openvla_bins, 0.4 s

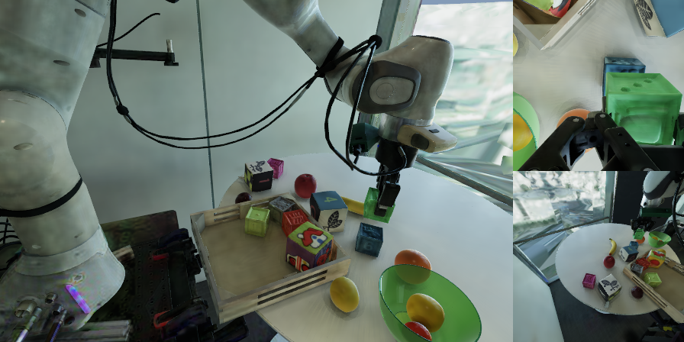R 288 81 595, -3 88 47, 35 -43 83, 48. Camera 480, 2 -88 -48

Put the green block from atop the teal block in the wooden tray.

99 123 121 128 147 139 25
